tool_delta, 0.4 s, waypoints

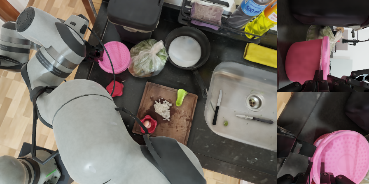R -162 766 285, 33 94 7, 91 -34 23, 16. L -181 785 315, 98 9 -19, 9 -100 -2, 3. Camera 867, 0 98 19, 100 0 0

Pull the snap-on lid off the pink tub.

R500508497499500500499 L496499492502500500497
